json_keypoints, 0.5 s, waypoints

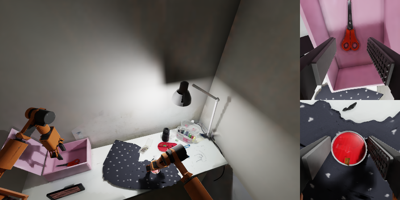R 462 -29 22, 33 10 -94, 29 -96 0, 54. L 467 502 129, 0 0 -100, 98 17 0, 45. Base. Camera 61 -1 890, 77 2 -64, 4 -100 1
{"right": {"points": [423.2, -41.1, 135.0, 451.6, 6.5, 22.4, 472.8, -64.4, 22.1]}, "left": {"points": [466.7, 502.2, 249.5, 498.5, 508.0, 129.5, 434.8, 496.8, 129.5]}, "base": [0.0, 0.0, 0.000]}

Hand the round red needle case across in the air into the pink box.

{"right": {"points": [422.4, -41.9, 164.7, 452.9, 1.2, 52.4, 471.5, -59.1, 52.1]}, "left": {"points": [461.9, 495.1, 258.8, 508.1, 489.6, 138.9, 416.7, 474.9, 140.1]}, "base": [0.0, 0.1, 0.001]}
